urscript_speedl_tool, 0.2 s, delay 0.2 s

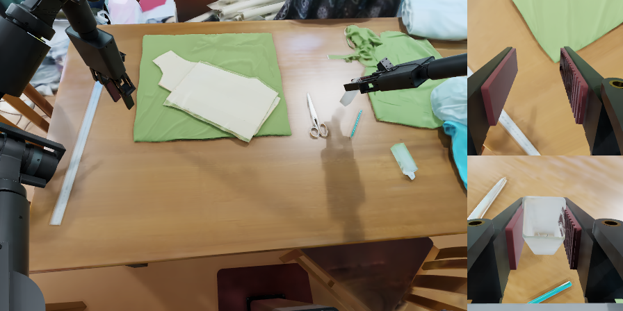R 399 654 577, -37 79 49, 79 0 61, 25. L -279 613 466, -1 100 1, 87 2 -49, 38. Camera 755, 3 90 44, 100 -4 0

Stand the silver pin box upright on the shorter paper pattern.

speedl(in_tool([0.034, -0.003, -0.045, 0.00, 0.00, 0.00]), a=5) # right
rq_move(194) # right
speedl(in_tool([0.000, 0.000, 0.000, 0.00, 0.00, 0.00]), a=5) # left
rq_move(136) # left
